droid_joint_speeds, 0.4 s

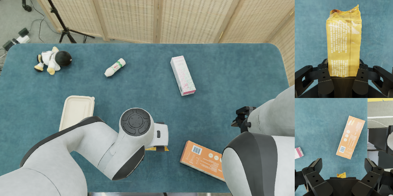R joints -1 -40 -1 -153 -1 112 46, 332 -257 318, 0 0 -100, -100 3 0, 85. L joints -23 1 -11 -153 0 155 9, 347 11 100, 1 -1 -100, -100 -3 -1, 46. Camera 227 -17 867, 37 2 -93, 5 -100 0

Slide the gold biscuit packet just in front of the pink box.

[0.00, 0.00, 0.00, 0.00, 0.00, 0.00, 0.00, 0.00, -0.06, 0.25, 0.01, 0.40, 0.08, -0.15, -0.12, 0.47]
